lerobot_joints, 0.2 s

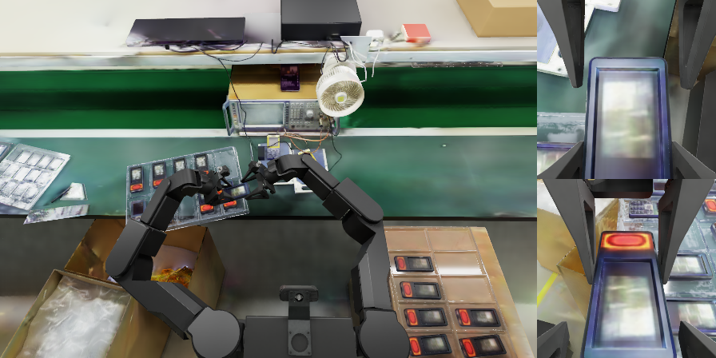R joints -85 3 72 -50 -92 58 48, 487 164 900, -23 85 -48, 97 26 0, 70. L joints 80 -55 -63 83 102 -45 -70, 475 221 895, 18 -70 -69, -96 -27 2, 53. Camera -123 48 1860, 56 3 -83, 2 -100 -3
{"right_j1.pos": -85.4, "right_j2.pos": 2.7, "right_j3.pos": 72.4, "right_j4.pos": -50.2, "right_j5.pos": -91.6, "right_j6.pos": 57.9, "right_j7.pos": 47.7, "right_grip.pos": 70, "left_j1.pos": 79.8, "left_j2.pos": -54.5, "left_j3.pos": -63.0, "left_j4.pos": 83.0, "left_j5.pos": 101.6, "left_j6.pos": -45.5, "left_j7.pos": -70.3, "left_grip.pos": 53}

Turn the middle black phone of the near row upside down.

{"right_j1.pos": -85.4, "right_j2.pos": 2.7, "right_j3.pos": 72.4, "right_j4.pos": -50.2, "right_j5.pos": -91.6, "right_j6.pos": 57.9, "right_j7.pos": 47.7, "right_grip.pos": 70, "left_j1.pos": 80.3, "left_j2.pos": -54.4, "left_j3.pos": -63.0, "left_j4.pos": 83.2, "left_j5.pos": 101.6, "left_j6.pos": -45.9, "left_j7.pos": -70.3, "left_grip.pos": 42}
